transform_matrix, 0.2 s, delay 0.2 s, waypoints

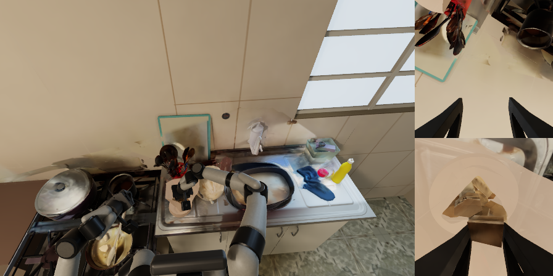R 404 78 242, 0 25 -97, -20 95 24, 30. L 284 262 508, 78 -2 -63, -31 86 -41, 47. Camera -129 -46 1221, 70 -4 -71, -8 -100 -2
right matrix: -0.979 -0.202 -0.004 0.404 -0.197 0.948 0.249 0.078 -0.047 0.244 -0.969 0.242; gripper: 0.030
left matrix: -0.550 -0.307 0.777 0.284 -0.512 0.859 -0.023 0.262 -0.660 -0.410 -0.629 0.508; gripper: 0.047

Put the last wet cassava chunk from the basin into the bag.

right matrix: -0.978 -0.208 -0.006 0.404 -0.203 0.947 0.250 0.081 -0.046 0.246 -0.968 0.237; gripper: 0.000
left matrix: -0.551 -0.306 0.777 0.284 -0.511 0.860 -0.023 0.261 -0.660 -0.409 -0.630 0.508
